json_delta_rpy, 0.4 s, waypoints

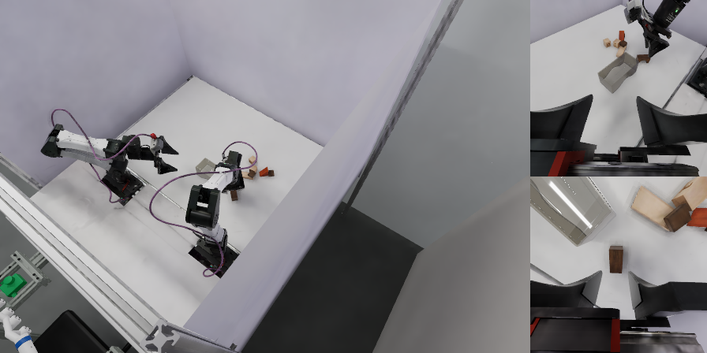R 250 -183 69, 22 28 -93, 77 -64 -1, 54. L 180 89 156, 65 -71 -26, -73 -68 1, 90. Camera -210 -711 1301, 42 31 -85, 59 -81 0

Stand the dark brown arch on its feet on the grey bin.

{"right": {"position": {"x": -3.5, "y": -3.7, "z": -43.5}, "rotation": {"roll": -0.8, "pitch": 0.6, "yaw": -0.6}, "grip": 0.60}, "left": {"position": {"x": 0.0, "y": -0.1, "z": 0.1}, "rotation": {"roll": -0.1, "pitch": 0.0, "yaw": 0.0}, "grip": 1.00}}
